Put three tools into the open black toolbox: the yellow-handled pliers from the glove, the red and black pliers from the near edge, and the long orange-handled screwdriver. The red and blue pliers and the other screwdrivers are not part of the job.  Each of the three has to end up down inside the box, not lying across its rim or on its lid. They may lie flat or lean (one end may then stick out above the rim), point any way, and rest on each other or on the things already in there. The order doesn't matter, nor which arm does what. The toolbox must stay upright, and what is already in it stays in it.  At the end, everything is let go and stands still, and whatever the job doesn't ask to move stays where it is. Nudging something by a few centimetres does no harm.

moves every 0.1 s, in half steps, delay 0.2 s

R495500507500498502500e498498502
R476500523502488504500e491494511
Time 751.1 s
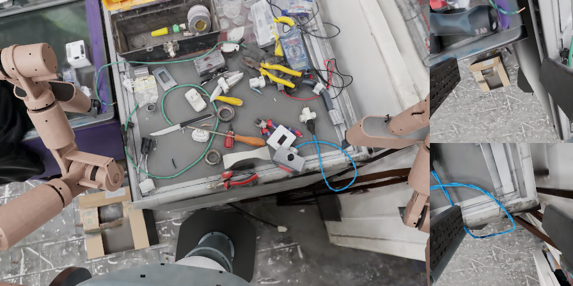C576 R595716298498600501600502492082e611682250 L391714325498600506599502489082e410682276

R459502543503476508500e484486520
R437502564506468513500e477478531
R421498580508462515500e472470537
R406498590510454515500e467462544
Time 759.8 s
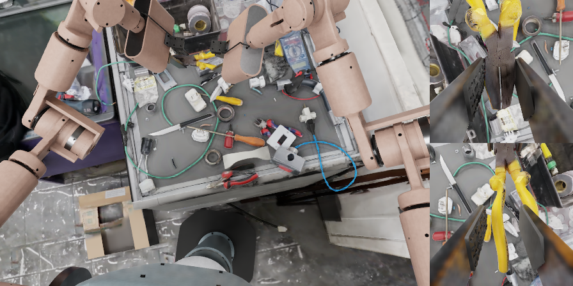C576 R497680347458588521516484597032e570633278 L472688352539592504484511402028e404645298

R571428536 L436440520
R569428536 L440442519
R560432533 L444446517
R532460518 L467470510
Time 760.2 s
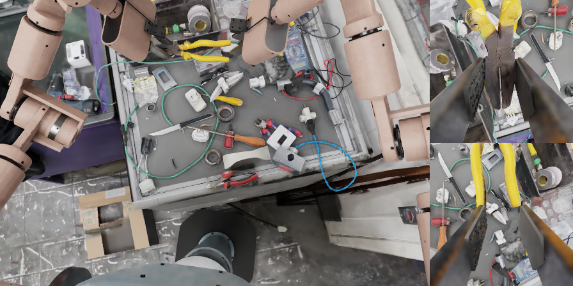C576 R510667354458588521516484597032e573621278 L460677356539592505485511402028e398638301

R506486503 L490490503
hold
hold
hold
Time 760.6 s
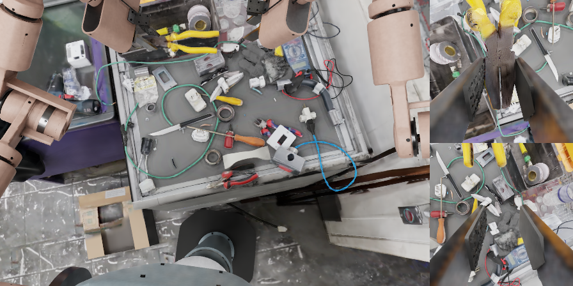C576 R515662356459588522517484597032e573613278 L455673357539592505485512402028e395634302

hold
L492512517504498500490e490508499
L471542562512494497490e468524500
L436576608522488495490e443542497
L399598635530484499490e427554492
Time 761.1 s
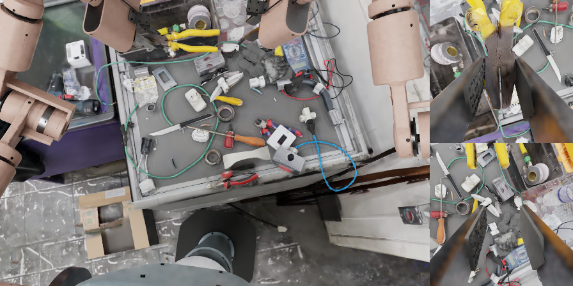C576 R515662356459588522517484597032e573613278 L454675362541591510485517403028e391637301

L378604631531486504490e422552489
L381590604527488507490e434542488
L415558564517490506490e456528489
L463524524506496503490e481510496
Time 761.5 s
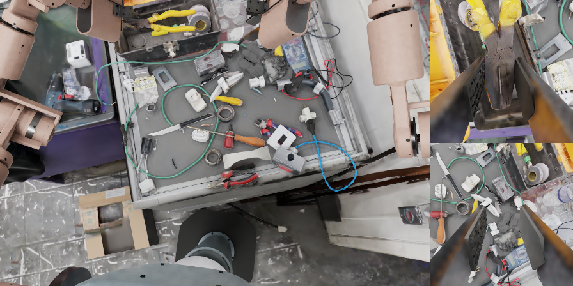C576 R515662356459588522517484597032e573613278 L432695389537587533493538408028e380645300

L493504505
hold
hold
hold
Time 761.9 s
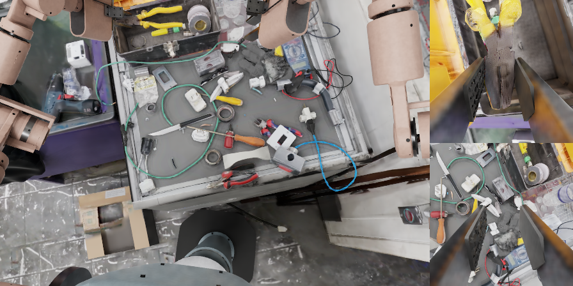C576 R515662356459588522517484597032e573613278 L427698392536586536494540409028e376648299

L500510500498498504490
L498520498497498506490
L500524498497500508490
L500524498497500508490
L500524500497498508490
L500524500497498508490
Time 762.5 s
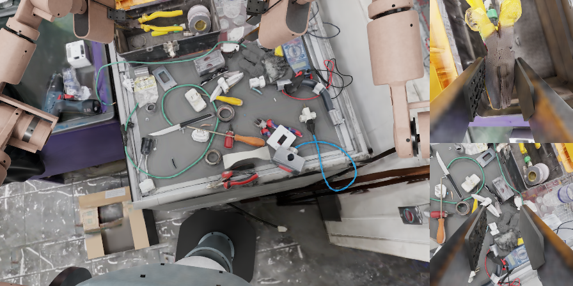C576 R515662356459588522517484597032e573613278 L427703391531589534493538408028e378647299

L500524498497500508490
L500524498497500508490
L500524498497498508490
L500524500497498508490
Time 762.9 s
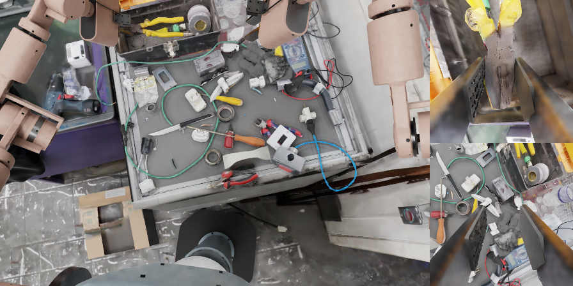C576 R515662356459588522517484597032e573613278 L427708391525591532492535407028e382646300

L500524500497500508490
L500522498497500508490
L502522498497498508490
L500524498497498508490e534494500
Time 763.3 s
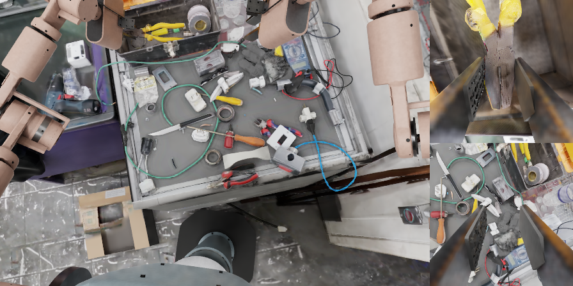C576 R515662356459588522517484597032e573613278 L426713391519593530491532406028e387645301

L500524498497500508490
L502524498497498508490
L500520500499498506490
L502514500
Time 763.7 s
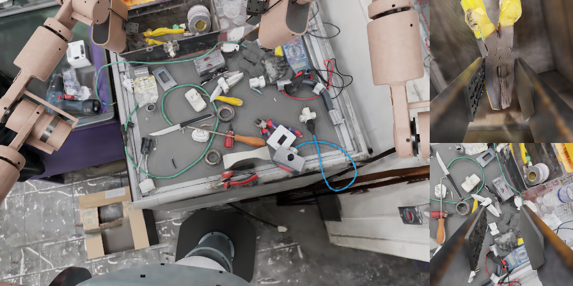C576 R515662356459588522517484597032e573613278 L426719391512595528490530405028e392643301

L500514500
L500514498e510496501
L500508498498500500517e508494501
L500502500498500500517e510490501
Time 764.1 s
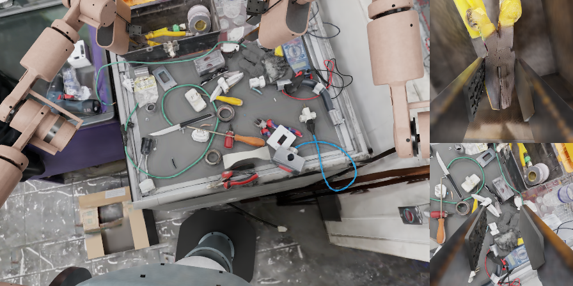C576 R515662356459588522517484597032e573613278 L426721391512595529490530405028e395643301

L498498500500500500509
hold
hold
hold
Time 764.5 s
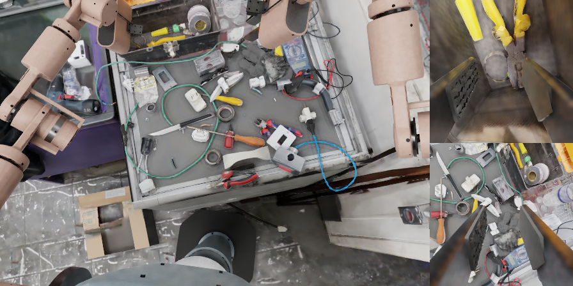C576 R515662356459588522517484597032e573613278 L428720392512595529490531405044e395642301

L500468500
L500434500
L503408492
L506398479502502498500
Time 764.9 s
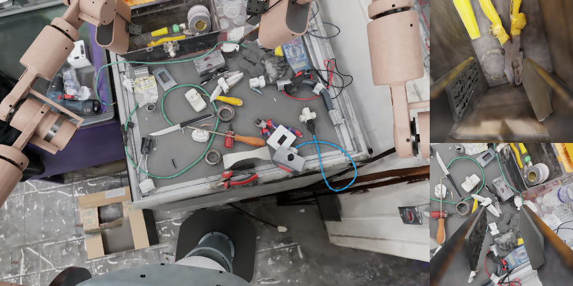C576 R515662356459588522517484597032e573613278 L427715391512595528490530405044e394642301

L510416461503502494500
L512434446505502491500
L510448445503502492500
L508456451503502494500
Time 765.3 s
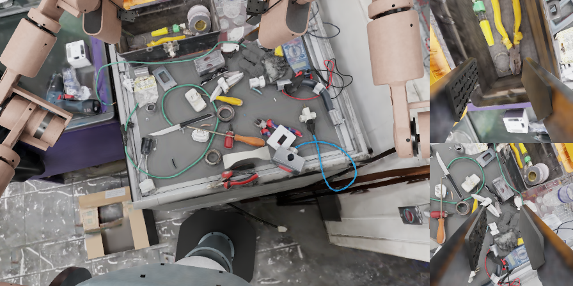C576 R515662356459588522517484597032e573613278 L430696383516594531490532406044e387643301

L505476473
L499496492
hold
hold
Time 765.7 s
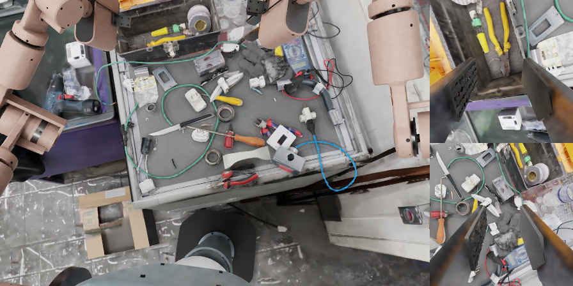C576 R515662356459588522517484597032e573613278 L431690377519593532490534406044e383648300

hold
L504504496498498500500e502502500
L514514484496498498500e508508497
L531526470494496499500e511520495
L547540452492494499500e521528493
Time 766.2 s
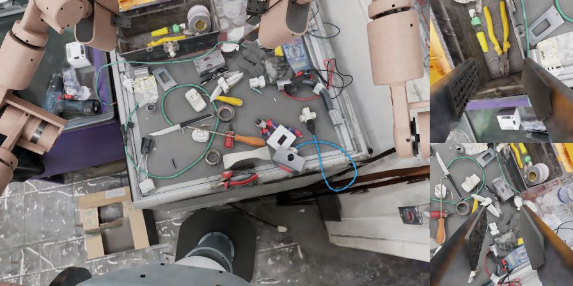C576 R515662356459588522517484597032e573613278 L432691376519593531492533406044e384649299

L561550437488494501500e529536489
L571558421486492500500e535540486
L580560406486492500500e538548481
L582562392484492500500e542554477
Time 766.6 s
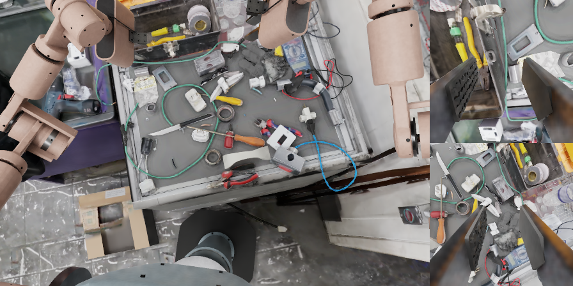C576 R515662356459588522517484597032e573613278 L442699365518595525498526403044e388654298

L587560379484490498500e545556473
L587558369484490498500e546558466
L585552361482488498500e548556462
L582544358481488496500e548554460
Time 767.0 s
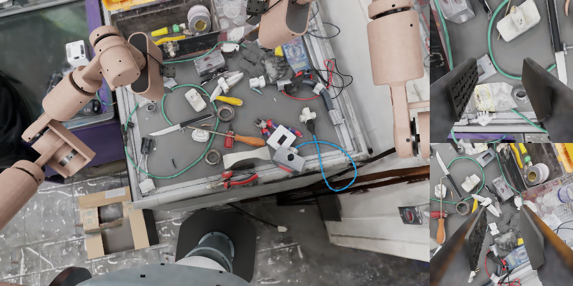C576 R515662356459588522517484597032e573613278 L462713339517597514509513401044e398666292

L576534356483490496500e545552456
L568526357483488496500e545550454
L560516362485488494500e543546453
L553508369485490494500e539540453
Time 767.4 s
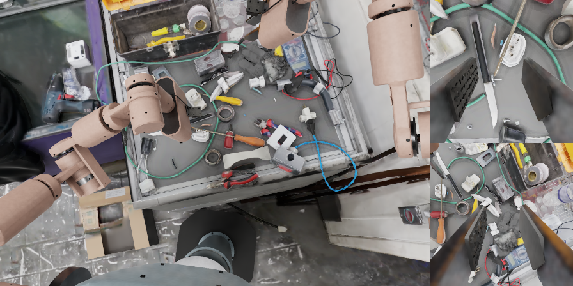C576 R515662356459588522517484597032e573613278 L477721309519598503521499402044e408677283

L546502380485490494500e537534455
L538496393487490495500e534528460
L530494410489492495500e528522465
L522494429491494495500e523518471
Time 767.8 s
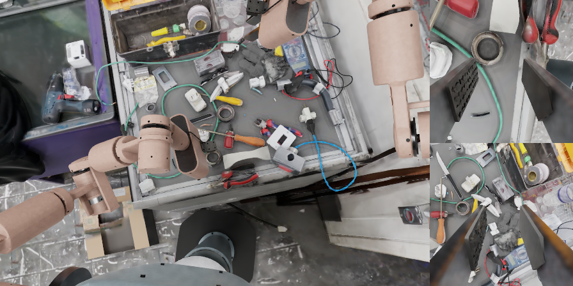C576 R515662356459588522517484597032e573613278 L487721284523597495530488405044e415684275

L514494448494494497500e516512478
L508496469e511506487
L505498487e505502495
hold
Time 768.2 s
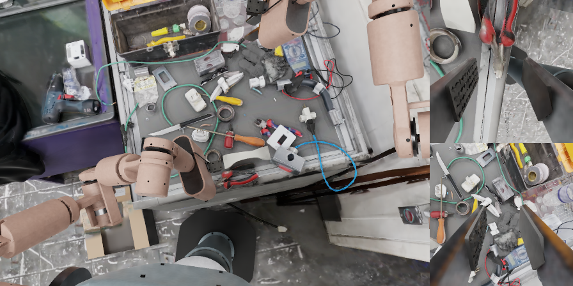C576 R515662356459588522517484597032e573613278 L491720272526596492533483407044e419687270

hold
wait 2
L500512500500498500495
L500522498500498502495
L500526496
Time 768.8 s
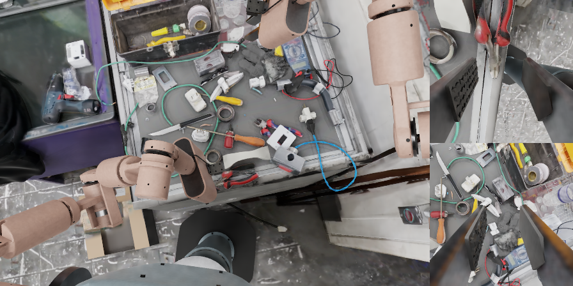C576 R515662356459588522517484597032e573613278 L491720272526596492534484407041e419687269

L502528498
L502528498502500502500
L500526498
L500526498502498500500
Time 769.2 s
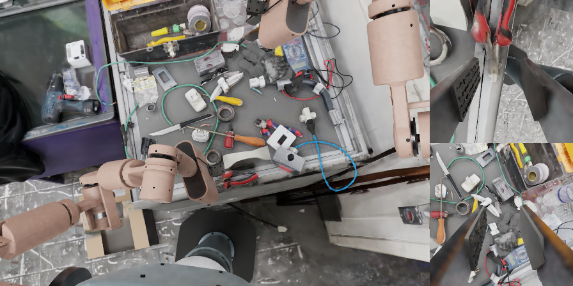C576 R515662356459588522517484597032e573613278 L491726272525597493534485407040e417689268

L500526498
L500526498
L500526500
L498522500e501516478
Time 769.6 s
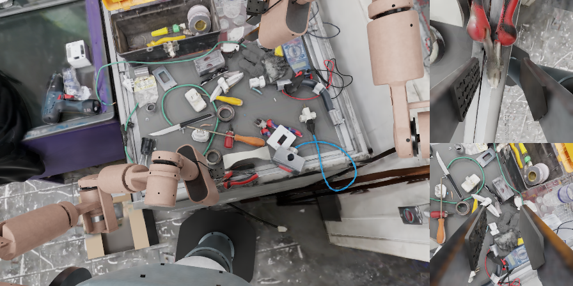C576 R515662356459588522517484597032e573613278 L492731271525597494535485408040e416692266

L498516498e505516475
L500512496
L500512498
L500508500500500500460
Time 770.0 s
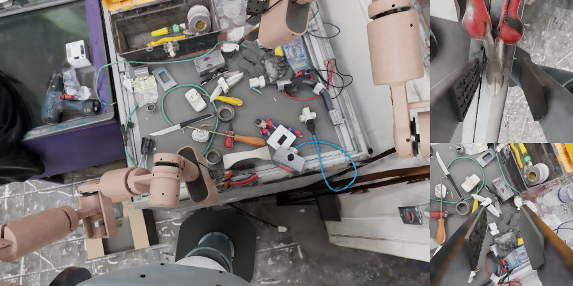C576 R515662356459588522517484597032e573613278 L491735271525597494535485408040e415694263

L500502500500500500460
L500500500500500500479
L500500500500500500479
L500500500500502500479
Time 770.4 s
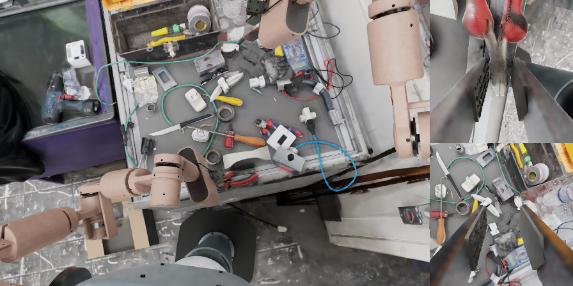C576 R515662356459588522517484597032e573613278 L491736271525597494535485408022e415695263

L498468504
L499436508
L494422539502510500490
L488422566502520500490
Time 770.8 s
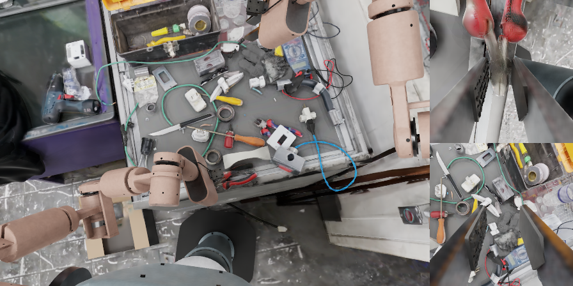C576 R515662356459588522517484597032e573613278 L490730272523597494535485407022e416691266

L483426582500520500490
L482430589500522500490
L480430591502522498490e473410584
L480430591502520498490e465400583
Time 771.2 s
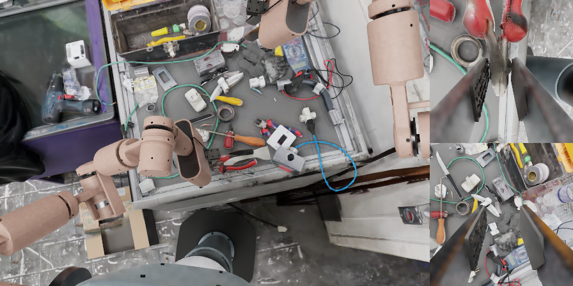C576 R515662356459588522517484597032e573613278 L487715287522597490519485403022e417679278

L477432593502520500490
L476432591500520502490
L481436583500520500490e483396548
L483438577500518500490e485398540
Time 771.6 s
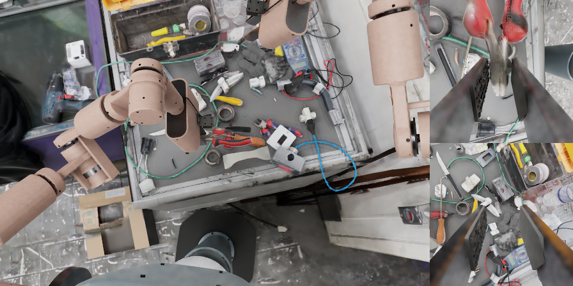C576 R515662356459588522517484597032e573613278 L482702305520597486502485401022e413660291

L487464546502508500490
L498486514
hold
hold
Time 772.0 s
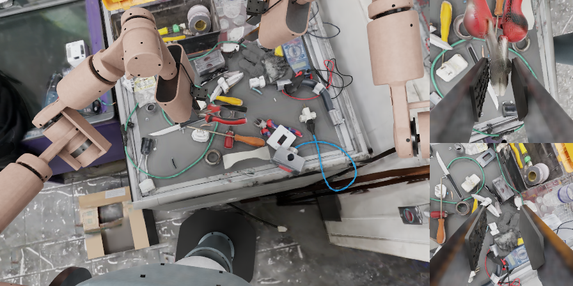C576 R515662356459588522517484597032e573613278 L480694315520597485495486401022e411647297

hold
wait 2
L498502516502498498490e496500500
L487506564509496493490e482504504
L468510625521492488490e462510506
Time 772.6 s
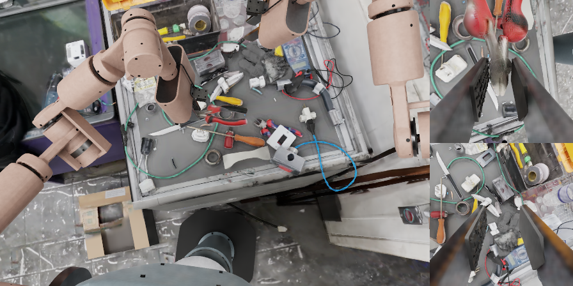C576 R515662356459588522517484597032e573613278 L481694316521597485494486401022e410648297

L436512677532488484490e443516509
L397512705541488487490e430520506
L360512712544486497490e428518504
L336508698543488505490e432514502
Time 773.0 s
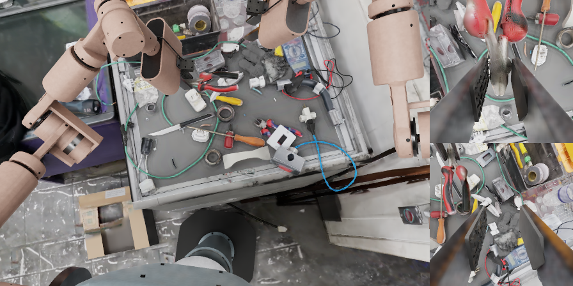C576 R515662356459588522517484597032e573613278 L469696350531595509498510401022e401650298

L330502667539490510490e437514499
L353498622531490510490e449512498
L404498572517494508490e470506498
L461500525506498503490e490500499
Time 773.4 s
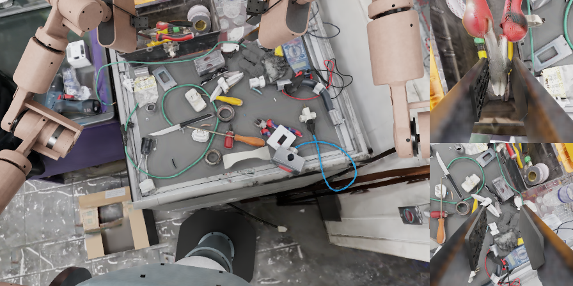C576 R515662356459588522517484597032e573613278 L435697386524590538503538408022e389653298

L493498505
hold
hold
hold
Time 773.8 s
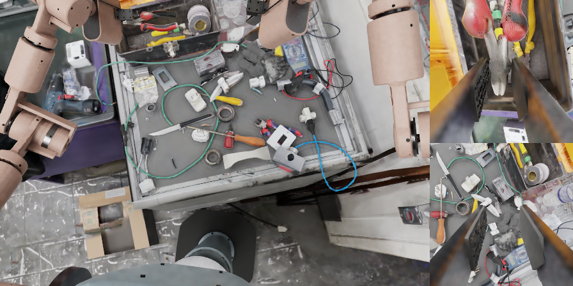C576 R515662356459588522517484597032e573613278 L430697389522589540502541409022e387653298

hold
L500510502498500504490
L498520504499500510490
L498522504499500512490
L498524504499500510490
L500524504499500510490
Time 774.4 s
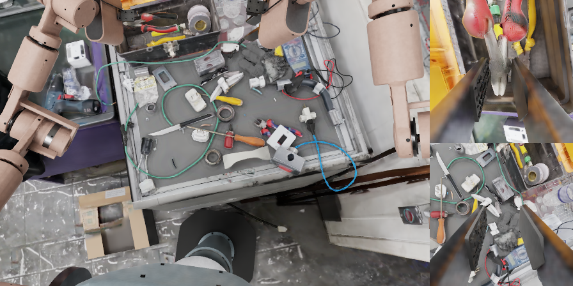C576 R515662356459588522517484597032e573613278 L430701390517590539500540408022e388653298

L498526504499500512490
L498524504499500512490
L499524506499500512490
L501524506499500512490
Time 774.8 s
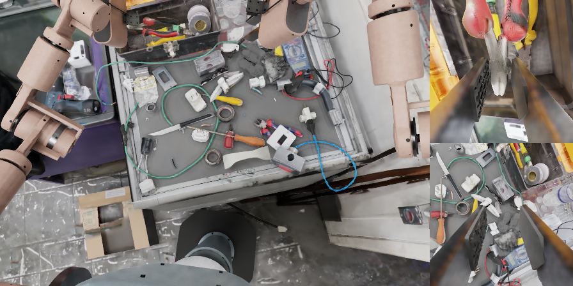C576 R515662356459588522517484597032e573613278 L429706391510592539497540408022e392652298

L500524504499500512490
L500524504499500510490
L498524504499500510490
L498524504499500512490
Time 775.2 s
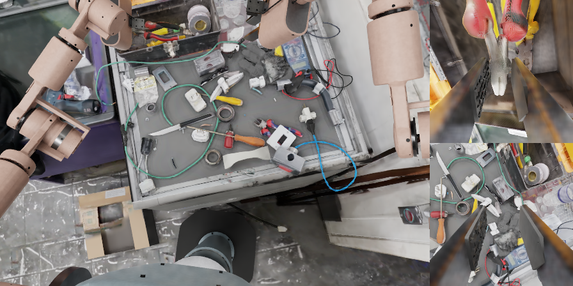C576 R515662356459588522517484597032e573613278 L429711392502592539494539408022e397650299

L498522504499500512490
L500522504499500512490
L499524506501500512490
L500520504501500508490
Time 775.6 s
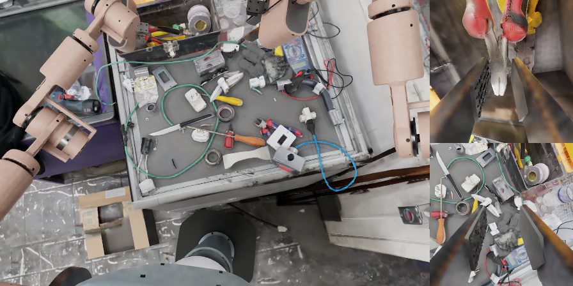C576 R515662356459588522517484597032e573613278 L428716393494592538490538408022e402647299

L500516502
L500512504
L500512504
L500506500500500502517
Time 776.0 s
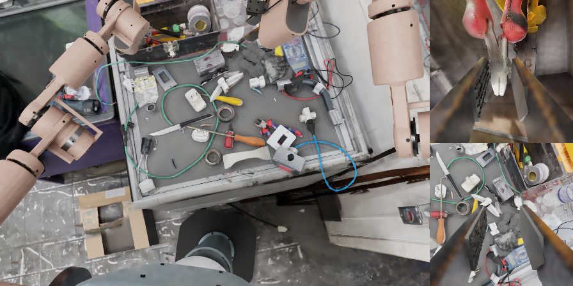C576 R515662356459588522517484597032e573613278 L428720394491592539489538408022e405645298

L500502500500500502517
L500500500500500500508
hold
hold
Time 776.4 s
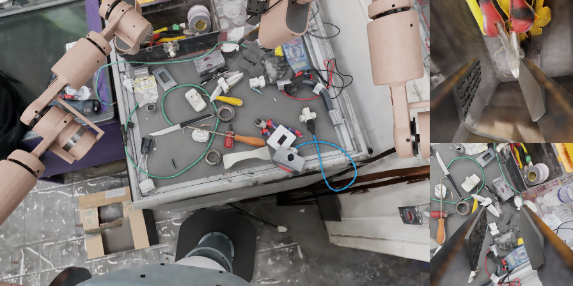C576 R515662356459588522517484597032e573613278 L429720394490591539489538408038e406645298

hold
L500474500
L500448500
L504424496
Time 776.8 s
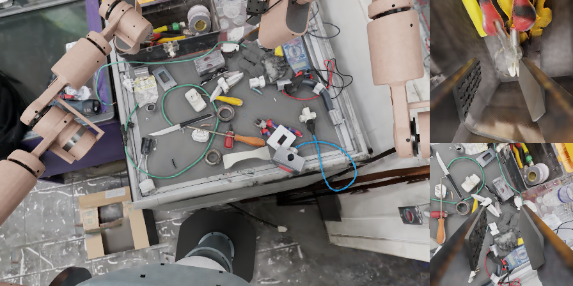C576 R515662356459588522517484597032e573613278 L429719394490592539489538408038e406644299

L505410487e475476511
L508418469499500494500e459500507
L509430455501502492500
L512440446501502492500
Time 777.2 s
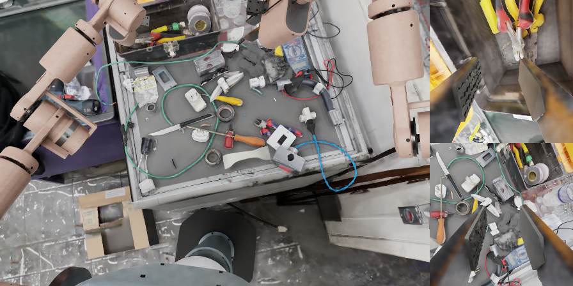C576 R515662356459588522517484597032e573613278 L431701391492591540490539408038e402642300

L511444442501500492500
L514448444501500490500
L512450446499502492500
L507472471
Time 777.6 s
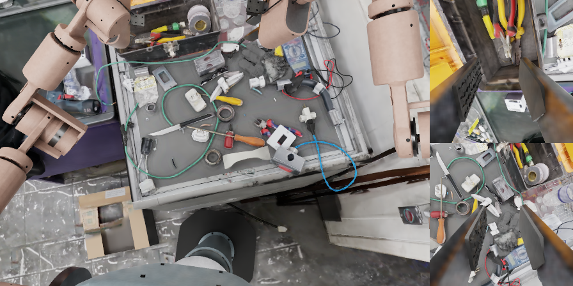C576 R515662356459588522517484597032e573613278 L433689379498592540492540409038e396646300

L501492494
hold
hold
L540524483497504494500e510512497
